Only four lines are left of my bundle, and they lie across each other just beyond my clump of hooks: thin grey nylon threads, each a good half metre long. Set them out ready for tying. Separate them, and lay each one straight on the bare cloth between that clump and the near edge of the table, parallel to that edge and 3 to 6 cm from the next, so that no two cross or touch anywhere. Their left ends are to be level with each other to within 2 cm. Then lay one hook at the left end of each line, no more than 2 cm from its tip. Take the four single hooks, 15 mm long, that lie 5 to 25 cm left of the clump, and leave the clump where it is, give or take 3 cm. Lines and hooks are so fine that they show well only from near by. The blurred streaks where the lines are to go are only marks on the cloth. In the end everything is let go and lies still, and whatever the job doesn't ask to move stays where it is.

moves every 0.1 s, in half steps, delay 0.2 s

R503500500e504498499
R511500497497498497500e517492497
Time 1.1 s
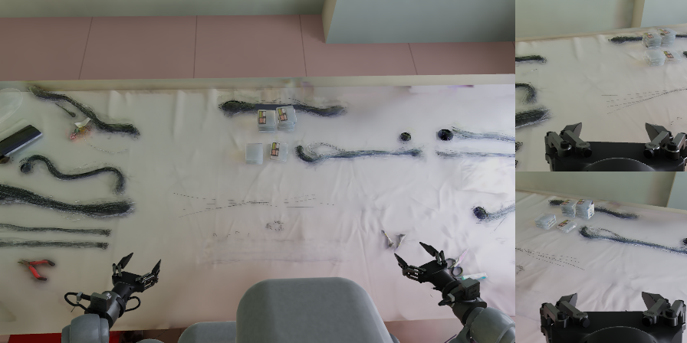C564 R623776317470560574592499538090e591754193 L428776310522559578597495477089e430731167

R525500494494496492500e537480494
R540498494490496487500e554470491
R551494494486494483500e571458491
R559490497486492480500e586446496
R564486501484490476500e596432500
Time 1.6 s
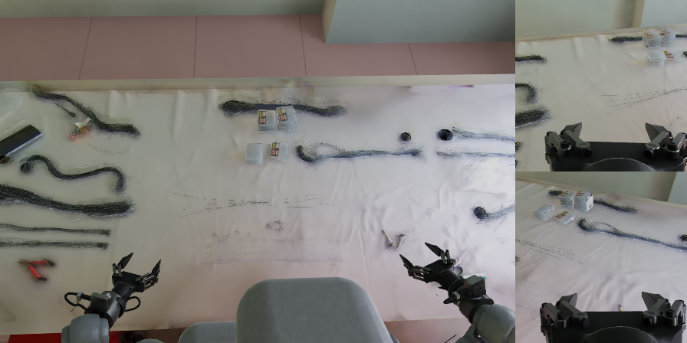C564 R629775316472566569591495541090e600748192 L428776310522559578597495477089e430731167

R566482507480488475500e605420508
R565476517479484473500e612408521
R561472530480482472500e613398534
R552470541479480470500e609390549
R538472552477478469500e605384568
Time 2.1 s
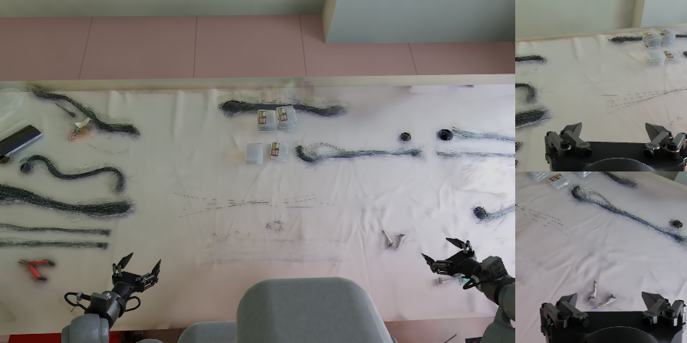C564 R645771319481581556584483552090e624729197 L428776310522559578597495477089e430731167

R523474568479474470500e596382587
R503480579477472472500e584384606
R486488588477470472500e570390626
R462498598480468475500e553400640
R439514601480468477500e534412653
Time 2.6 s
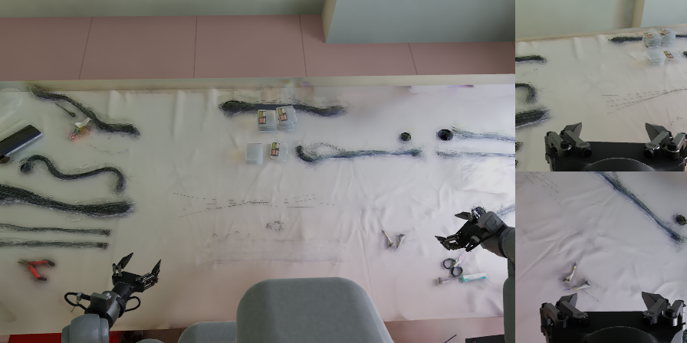C564 R650765336494593537565476572090e645703218 L428776310522559578597495477089e430731167

R417530598479466479500e517428661
R396544594479464482500e499446668
R376558585480464486500e483466667
R363568572482466490500e468480660
R354576558483466492500e455494653
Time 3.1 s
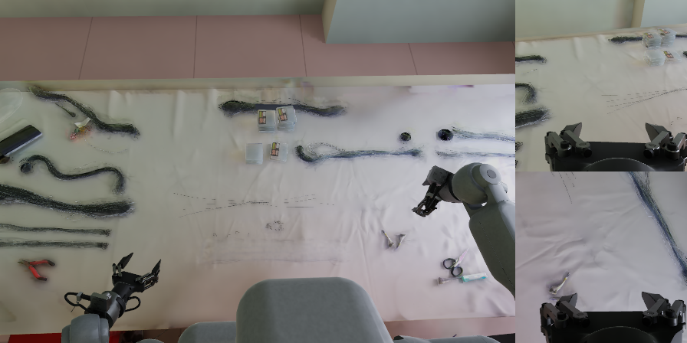C564 R630772360501598521539481590090e649687255 L428776310522559578597495477089e430731167

R350582543484468493500e444508642
R346584527484470496500e437520629
R349582513484472499500e434528615
R356576503486474500500e434532598
R368570493489478500500e437534581
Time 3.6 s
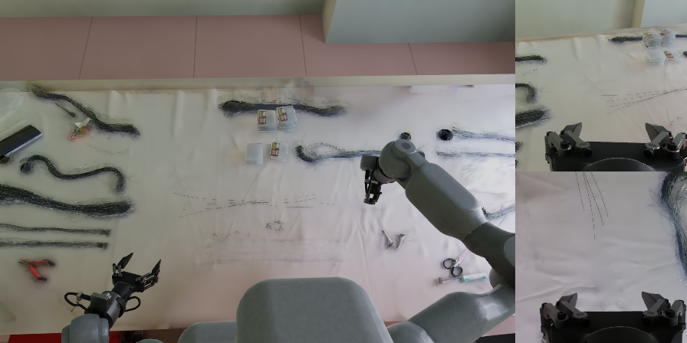C564 R594791370502600508514492599090e637688286 L428776310522559578597495477089e430731167

R384560489490482501500e442532564
R405548485492484503500e452528548
R432534489496490501500e465522533
R459520493497494500500e477514520
R482508496e490506510
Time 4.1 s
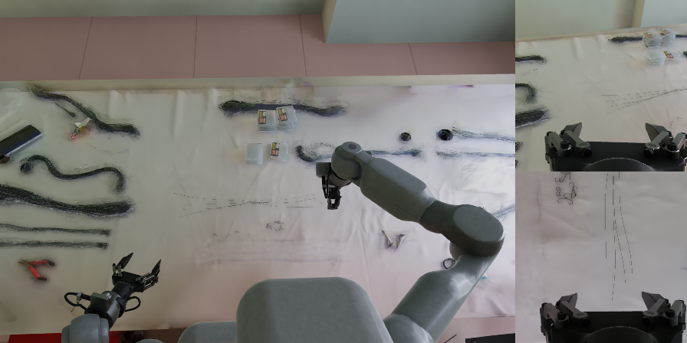C564 R569804368501600501499499600090e625694302 L428776310522559578597495477089e430731167

R494502500
hold
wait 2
R496506501500500500492
R493512501500500500492
R486524500500502500475
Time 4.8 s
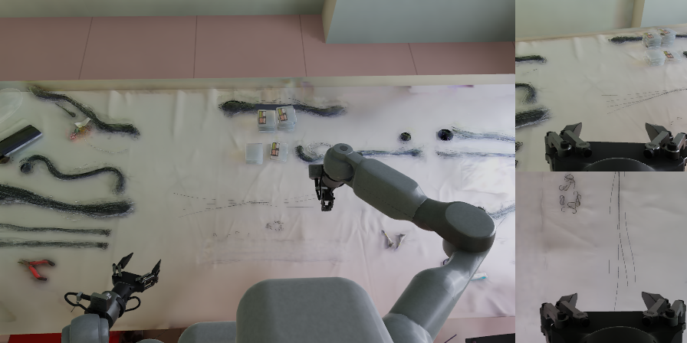C564 R567806367501600500498500600088e622696304 L428776310522559578597495477089e430731167

R482534501500502500479
R476540499499500501466
R476542499499502501476
R475542500499502501465e476512518
R476542499500502500476e473510518
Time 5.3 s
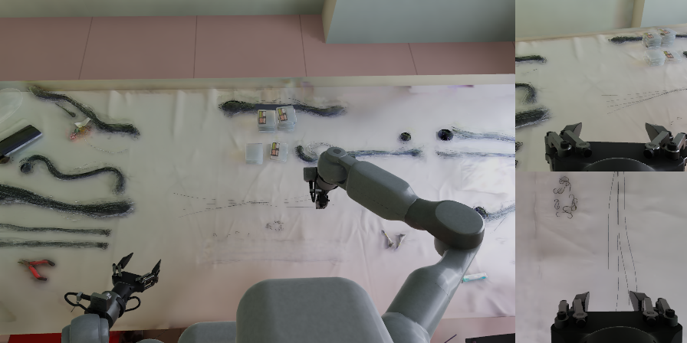C564 R562815368500600500500500600042e619700307 L428776310522559578597495477089e430731167

R484542499501500499476
R487542499500500500487
R494536494497500500492
R497526497
R499512499
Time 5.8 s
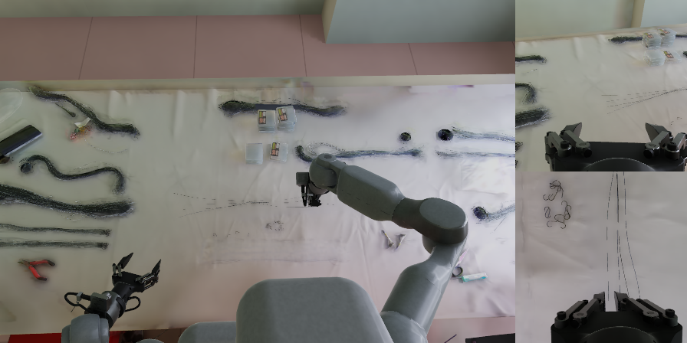C564 R558824368500600500501500600013e614703309 L428776310522559578597495477089e430731167

R499506499e496494504
Re496492504
hold
hold
hold
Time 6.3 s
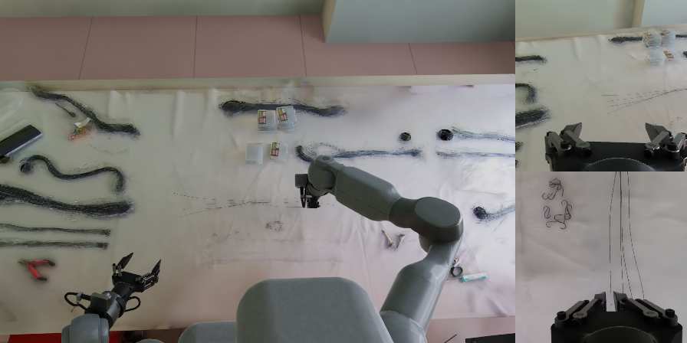C564 R558825368500600500501500600013e613704310 L428776310522559578597495477089e430731167

hold
R501502501
R500506500
R501510499
R500512497
R501512496
R500512497e492490509
R500512497e490488510
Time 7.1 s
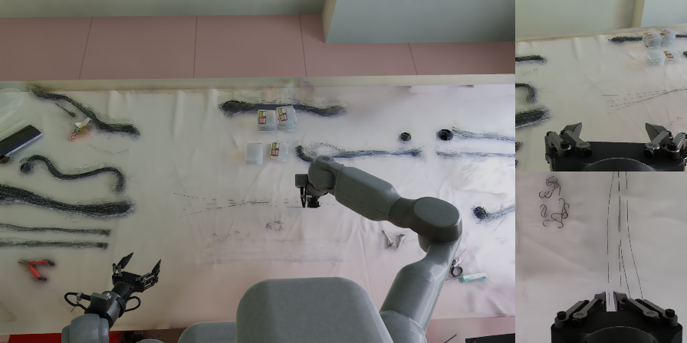C564 R558826368500600500500500600013e613704310 L428776310522559578597495477089e430731167

R503508500
R500508503
R500510500
R500512497
R499512496
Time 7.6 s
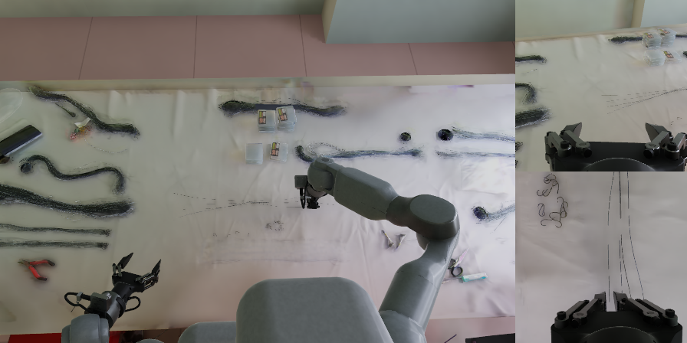C564 R558829368500600500500500600013e611704311 L428776310522559578597495477089e430731167

R500512497e492490509
R500500500
R500500500
hold
hold
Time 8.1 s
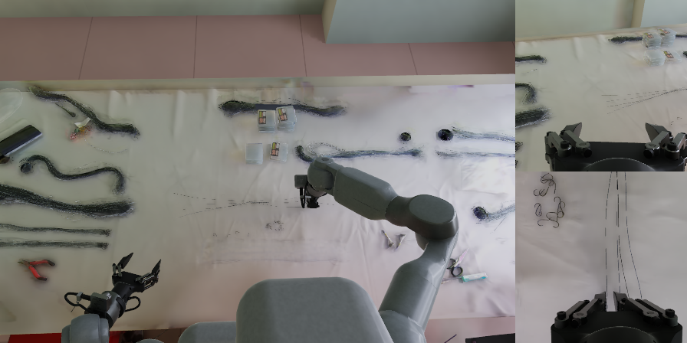C564 R558829369500600500501500600013e611704311 L428776310522559578597495477089e429731168

hold
R500504500 L509508508497508503500
R500506500 L517514514496514507500
R500506500500500500495 L534528531492528514487
R499506499500500500495 L548542540486540520487e352482584
R500506497500500500489 L555544549484546521481e331470616
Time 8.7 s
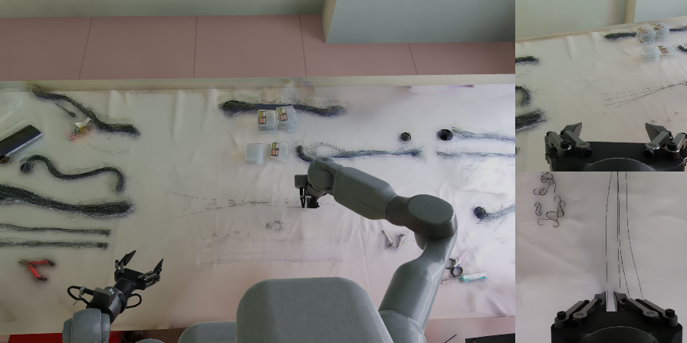C564 R558829369500600500501500600011e611704312 L431779313526563573594500466086e419730175

R500506497500500500493e494488506 L558550547483548523488
R500504497e494484508 L555550549484548524482
L554552551484548524488
R507486490 L552552549484548524482e399424707
R510472482 L548552548483548525488e433424712
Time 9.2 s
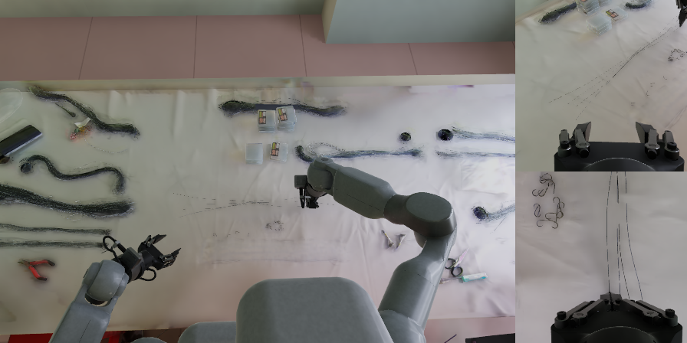C564 R558830369500600500501500600000e611701312 L447791326539578549570510429058e386724208

R517436466500504500500 L548552551482550527482e472450709
R524410450 L548556559480556531488e500456726
R527394445501504501500e554394466 L547566566479562538482e526460746
R531390443e535354473 L545572579479570544488e557478754
R559402455503502497500 L543570585479572547483e584484750
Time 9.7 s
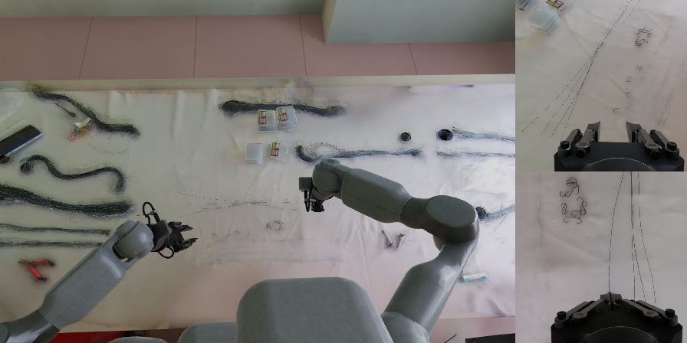C564 R561815359499600499503501600000e620692306 L461800334541587526542508410033e379716251

R575420464 L536560589482568547488e604482725
R603460470 L519536566490540530489e579486636
R623486479e554466426 L507526533494518514495
R636508486500506500500e545476435 L499516513496508507500
R633518491501506499500 L501504507
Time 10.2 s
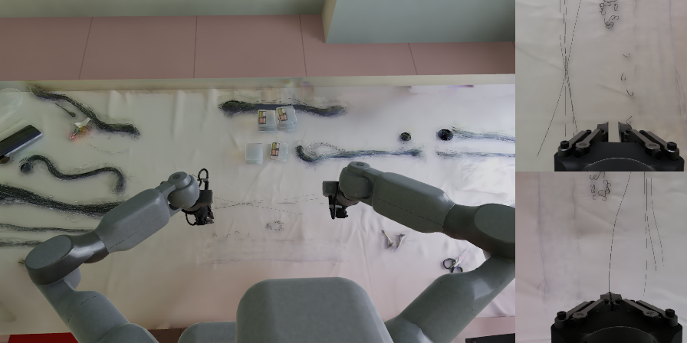C564 R581799350500600500502500600000e631674294 L470813348522598500497500400014e393715289

R622540500500508500500
R610556503497508500500
R602564505499506499500
R595566504
R571552500
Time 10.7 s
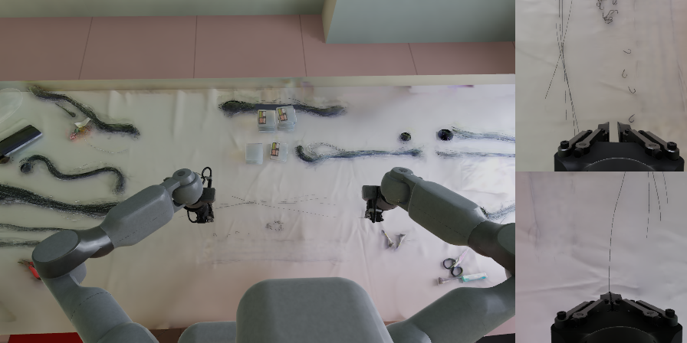C564 R609809351500600501505499600000e638674285 L470813349521598499496500400013e396715291

R551536497
R523518500
R508506500
hold
hold
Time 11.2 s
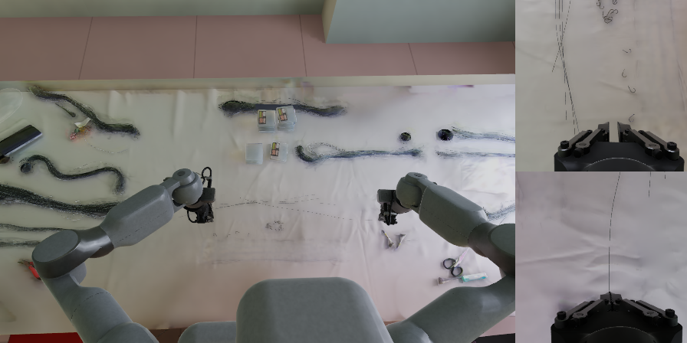C564 R620817351501600500506500600000e638678285 L470813349521598499496500400013e396715292

hold
R516500496500504500500 L517502508500502500500
R531500491500506500500 L534502517500504500500
R568496483500512500500 L572506535500510500500
R596496474499516501500 L596508551500514500500
R612496470500518500500 L615510561501516499500
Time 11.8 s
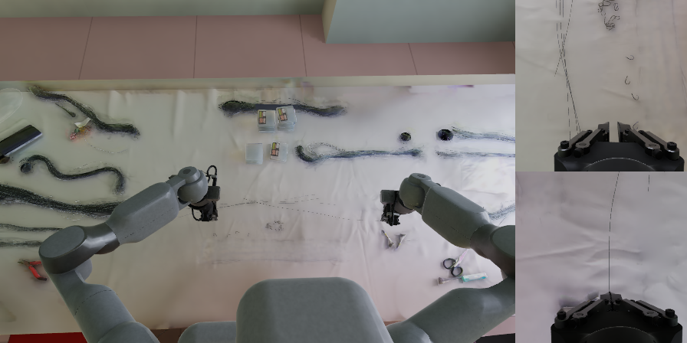C564 R625816350500600500509500600000e640678283 L477814352520598498492499400013e404716297

R610496469500520500500 L612512566500514500500
R581496476500516500500 L606512563500514500500
R558496484500510500500 L601512563501514501500e625514545
R525498494 L569510547500508503500e596512528
R513498499 L548506531499502499500
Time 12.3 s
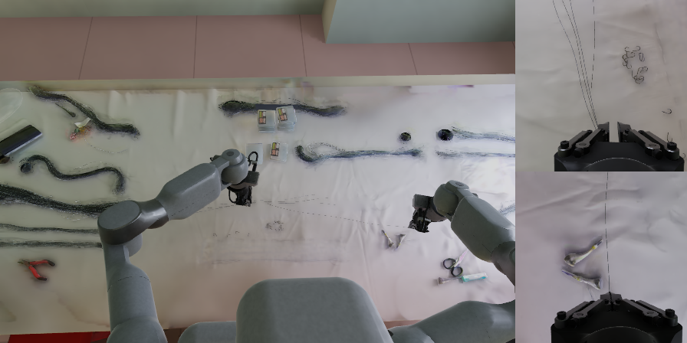C564 R647816344500600500521500598000e644679274 L507816368520598495475500403013e428719312

L516506518
L501502507
hold
hold
hold
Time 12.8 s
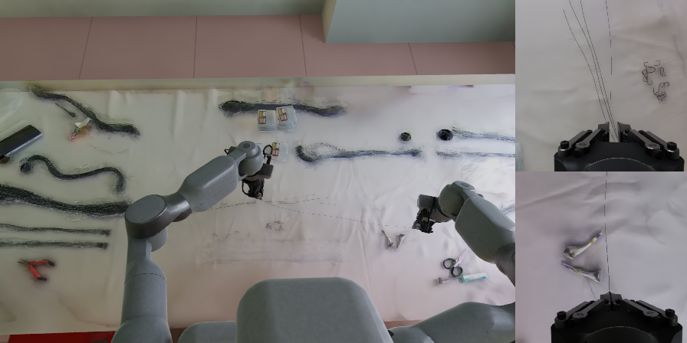C564 R649815344500600500522500598000e644679273 L514817372520598494474500403013e443721315

L514506497
L525514494500502500500
L551530486
L568542483
L565550480499502501500
L552548484
L527534493
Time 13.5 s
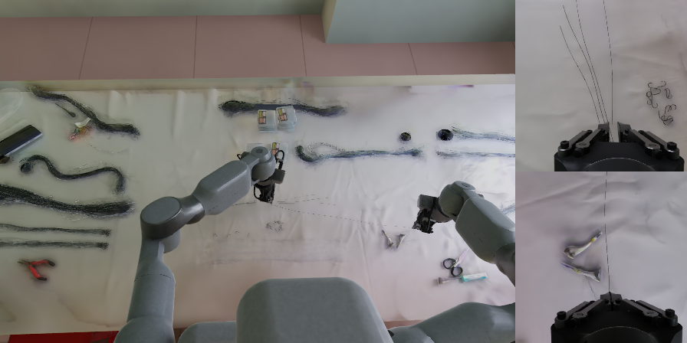C564 R649815344500600500522500598000e644679273 L527824368521598494472500404013e450724315

L510524496501502501500
L499516501
L500512500
L500510500
L500508500
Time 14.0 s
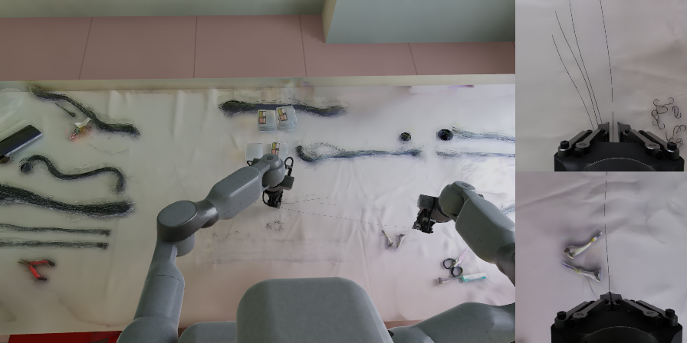C564 R649815344500600500522500598000e644679273 L531830367520598494472500404013e457726314

L499506499
L499506499
L499506499
L497506497
L497506497
L500506497
L497506497
L497506497
L497508497499500501496
L497510497
L497510497499498501489
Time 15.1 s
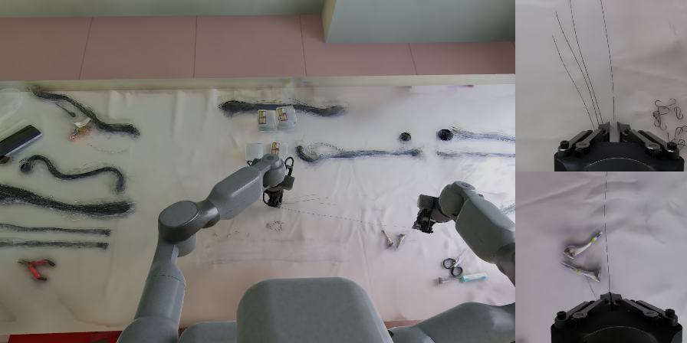C564 R649815344500600500522500598000e644679273 L531830368520598495471501404010e458727314

L497510494499498501492
L497510494
L497508494
L496494493
L494482492
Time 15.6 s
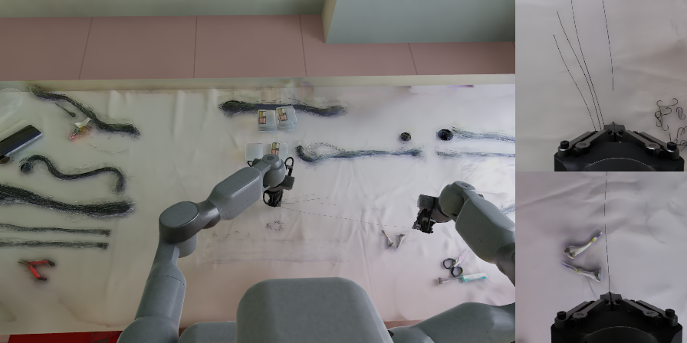C564 R649815344500600500522500598000e644679273 L531830368520598495472501404000e457727314

L487458490
L483438492
L490448493
L493466493
L494484494
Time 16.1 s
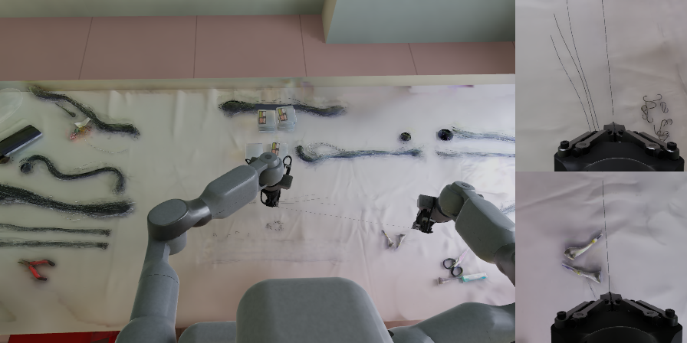C564 R649815344500600500522500598000e644679273 L528821366519598494472500404000e451725315

L497492500
L499496504
L497498503
L497498503
hold
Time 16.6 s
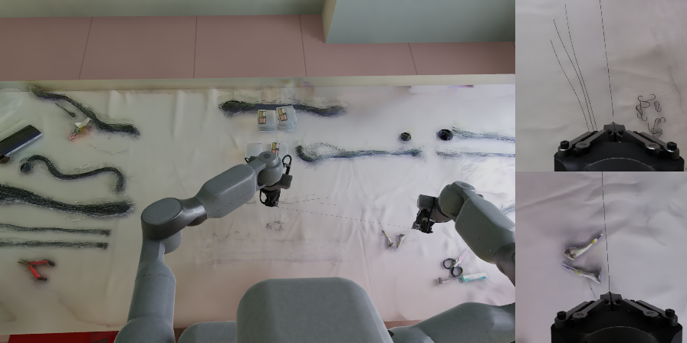C564 R649815344500600500522500598000e644679273 L528820364520598494472500404000e449722316

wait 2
Le499472513
Le501446524
L493500504e507434527
L494502503e516430527
L494502506e523422525
L490500513e528416525
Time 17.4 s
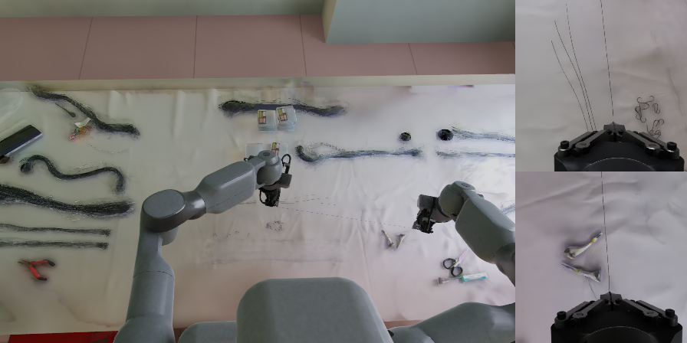C564 R649815344500600500522500598000e644679273 L528820363521597492472498404000e450714319

L484500516e534412523
L484502513e542412520
L490500510e537428514
L489498511
L487498513
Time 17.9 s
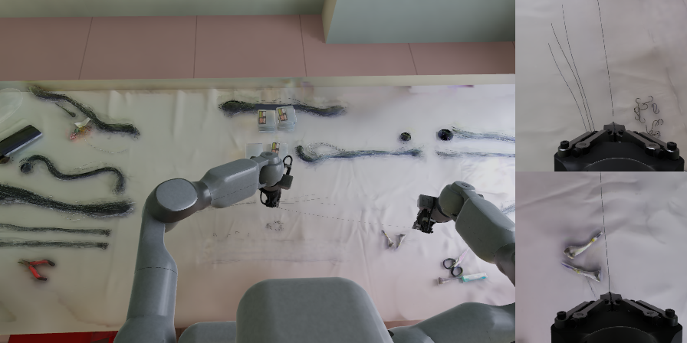C564 R649815344500600500522500598000e644679273 L528820363520598493471499404000e454702322

L494500506
L496500504
hold
hold
hold
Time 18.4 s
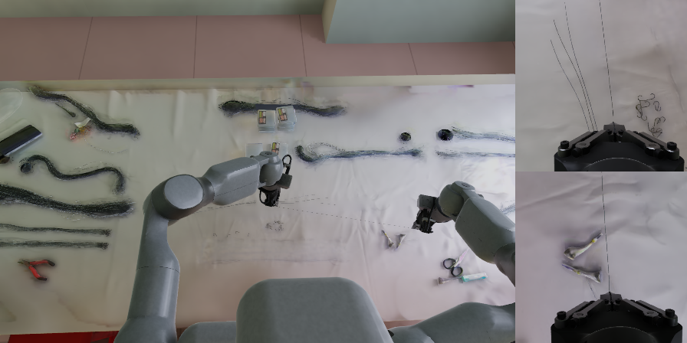C564 R649815344500600500522500598000e644679273 L527819364519598494472500404000e456697323

hold
R489498492 L487494487
R476494482 L476488473
R446490463 L449476441
R428486448 L432468415e387466489
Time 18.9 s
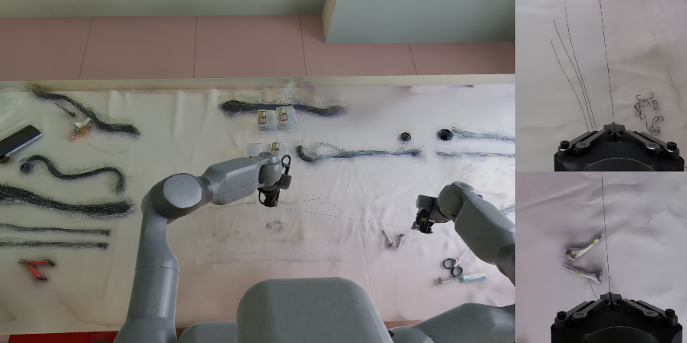C564 R646815342500600500522500598000e645680270 L525818363520598495472500404000e451694323

R412488438501494501500 L419474397497494500500e376472478
R412494435501490501500 L421484390497488497500
R407502432500488503500 L418496384497486497500
R405504434500486503500 L415502381496484499500
R407506432499484501500 L415506379496484499500e416472459
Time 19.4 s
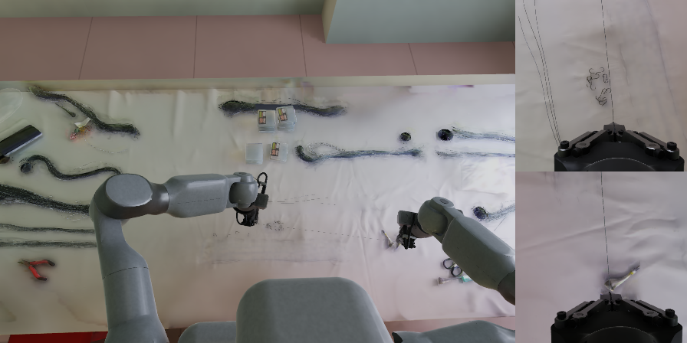C564 R624813326501600500515500599000e649682257 L502814338521598498482501402000e423687316

R407506432499484501500 L416506380497482500500e425466456
R404506432500484503500 L414504383497484500500
R405508431500484503500 L416504383496484499500
R418516435499486501500 L428512397497486500500e443484452
R431522442497490500500 L440520410497490500500e467480470
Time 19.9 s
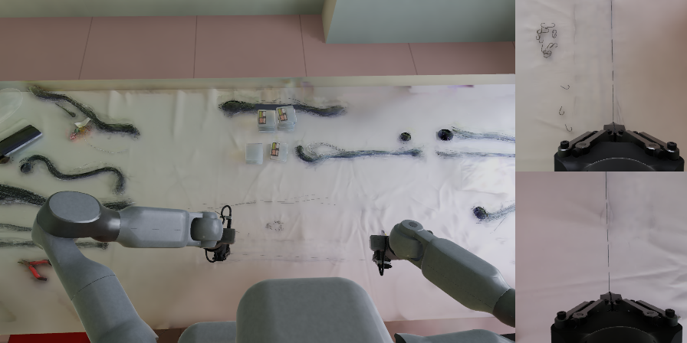C564 R604814312501600501503499600000e650684254 L481815314521598500498501400000e403685305

R449534452497494500500 L453528434
R460542460497494500500 L463538446
R470546465 L470542456e507504507
R472544469 L470544456e516502516
R480534475 L476532470
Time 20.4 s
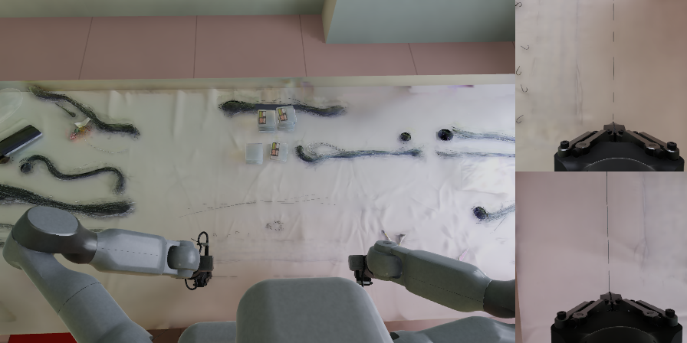C564 R592824301501600501499499600000e647683265 L468824297521598501502500400000e396684299

R487524484 L484520479
R494512494 L493510490
R499504499 L497504494e510494510
Le510492510
hold
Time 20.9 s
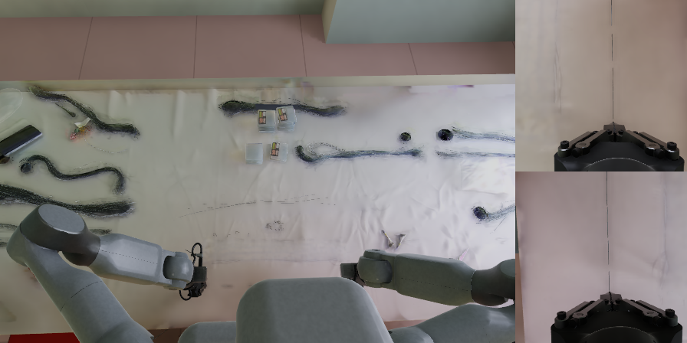C564 R589828298501600500498500600000e645684272 L466828294521598500502500400000e397685300

hold
hold
R501500501500500500514 L500500500500498500514
R501500501500500500513 L500502500500498500513
R500490503500500500510 L501488501500500500510
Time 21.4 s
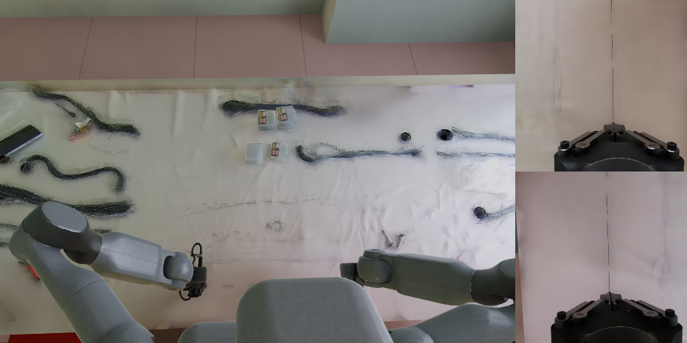C564 R589828299501600500498500600002e645684271 L466828294521598500502500400002e398683301

R497478503 L503474506e516464513
R496464524 L516460532e530446521
R496456544501502501500e497472503 L527454558
R495464585503504503500e483468540 L544464595501506499500
R496476609501504501500 L558478620501506499500
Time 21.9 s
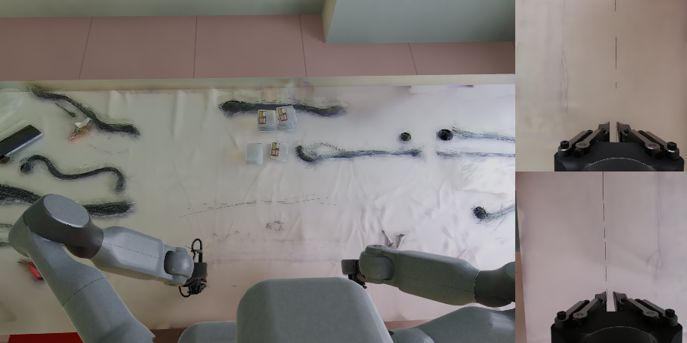C564 R590822303501600499499501600012e644682273 L467822298520598499502499400012e404677305

R502486632504504499500 L565486638504506499500e582478551
R497490633503504500500 L564488637504506499500e586482549
R496494629501504499500 L562488638504506499500
R497494630501504499500 L562488638504504499500
R496496629500504500500e438490579 L565488638504504499500
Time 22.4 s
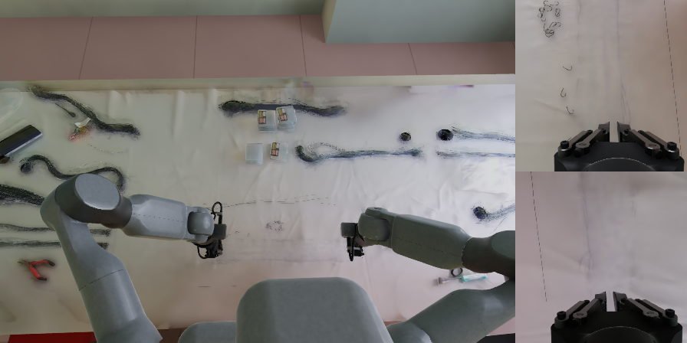C564 R590818332501600500505500600012e636677287 L482818328520598497496498400012e421673315

R497496630501504499500e435494576 L565488636503506500500
R499494623501504499500 L562488633
R495496613 L560490630504504499500e559544520
R496498583501502499500 L544492597e534546511
R496498555 L533494566
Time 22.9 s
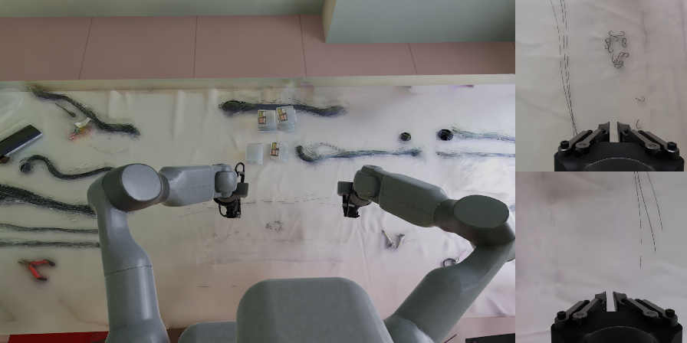C564 R590817364501600500510500599012e623677303 L497815362520598497491498400012e438677322

R494500523 L520496531
R496500507 L511498511
R494502497 L506500500
R494502497 L506500500
R496500499 L506498500
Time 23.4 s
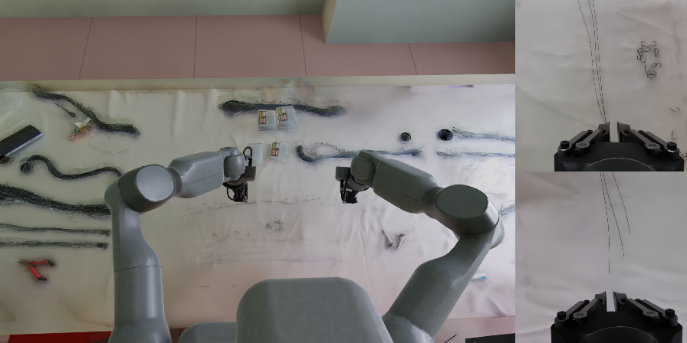C564 R590817369502600500511500599012e619679308 L500815368520598498491499400012e442681323

R496500499 L506498500
L504500499
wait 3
R493506501
R486512503500502500500
R470528504500504500500
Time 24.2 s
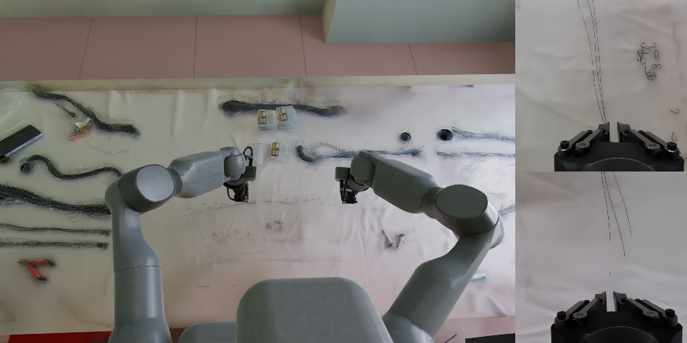C564 R589817369501600500510500599012e618680309 L500815368520598498491499400012e442682323

R459540507
R459544504499502501500
R466544503
R483532503
R492522500e479506513
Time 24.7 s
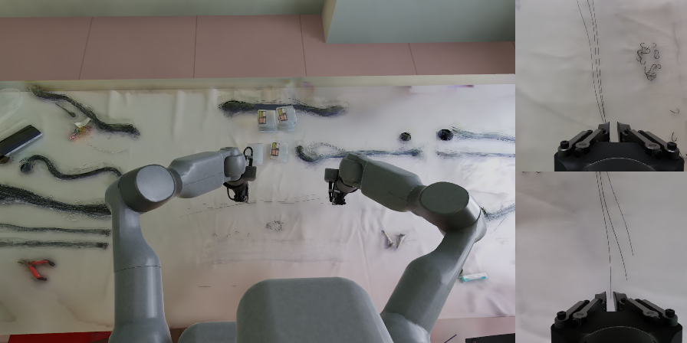C564 R580826371500600500513500599012e613684312 L500815368520598498491499400012e442682323

R499514501e483498511
R506512503
R506508503501500499496
R504506501
R503506497499500499489
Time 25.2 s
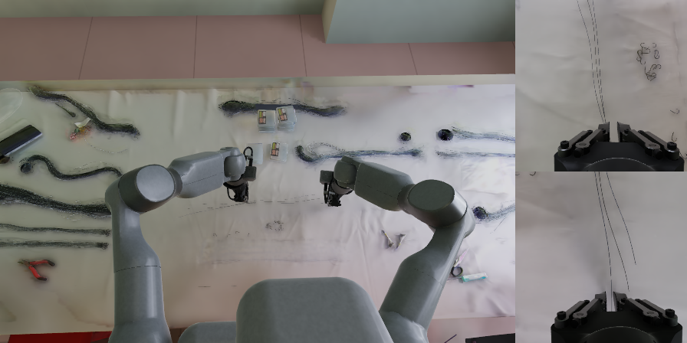C564 R579829371500600500513500599011e609687315 L500815368520598498491499400012e442682323

R504506499499500499491
R504504499
R504502499
R507486490e501476499
R511470483e510462493
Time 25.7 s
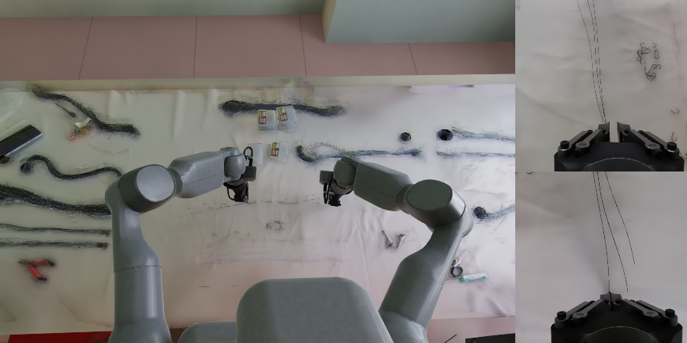C564 R579830371500600500513501599000e611684314 L500815368520598498491499400012e442682323

R521436470501494499500
R527410459501492499500
R532394450500494500500
R534388449501494501500
R554406457
